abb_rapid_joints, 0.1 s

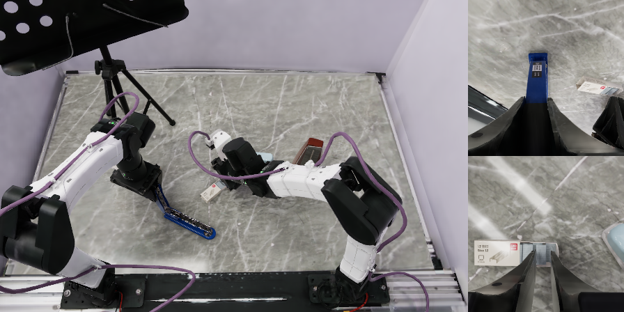R joints 46 103 55 5 3 0, 312 7 46, 55 50 -67, 70 -72 4, 17. L joints -19 87 66 -69 0 -82, 226 191 110, 1 0 -100, 89 -45 1, 25. Camera -183 8 952, 53 -3 -85, -2 -100 2
T_ROB_R: MoveAbsJ [46.4,102.8,54.9,5.1,2.6,0.0], vmax, fine, tool0;
T_ROB_R: g_MoveTo 17.3;
T_ROB_L: MoveAbsJ [-19.3,86.5,65.7,-69.0,-0.4,-82.3], vmax, fine, tool0;
T_ROB_L: g_MoveTo 24.7;

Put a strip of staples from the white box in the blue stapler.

T_ROB_R: MoveAbsJ [46.4,105.1,55.0,5.2,2.5,1.5], vmax, fine, tool0;
T_ROB_R: g_MoveTo 18.0;
T_ROB_L: g_MoveTo 21.6;
